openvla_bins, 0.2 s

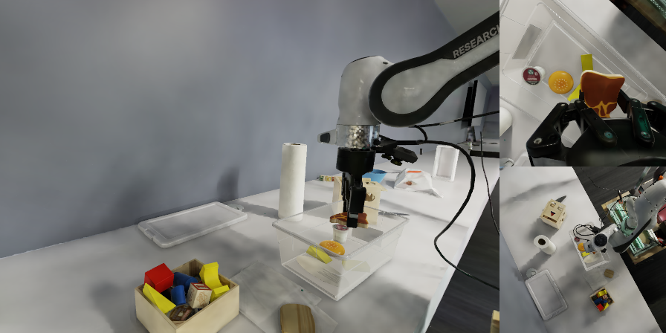R 233 121 570, -1 98 21, -22 21 -95, 56. Camera 359, 3 -98 -19

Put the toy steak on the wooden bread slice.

117 123 116 127 129 128 45
